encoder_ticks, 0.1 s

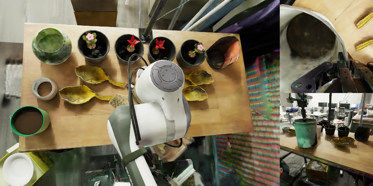R joints 7 -1 2 -122 -2 120 54, 526 83 193, -2 -1 -100, 69 72 -2, 4. Camera 444 211 842, 16 -21 -97, -2 -98 21
2132,2033,2070,660,2030,3412,2658,4

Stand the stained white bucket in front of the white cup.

2131,2040,2069,650,2032,3436,2660,0
